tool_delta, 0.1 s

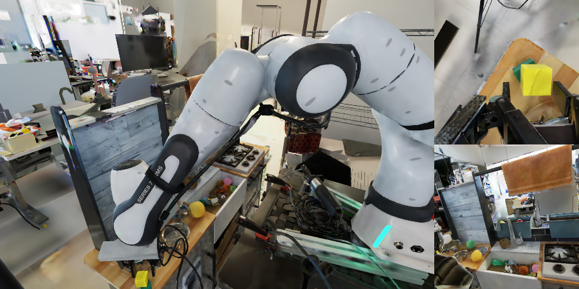R -212 611 402, 1 99 -14, -100 0 -7, 49. Camera 669, 0 44 90, 100 0 0

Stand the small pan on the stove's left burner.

R501498497500500500499
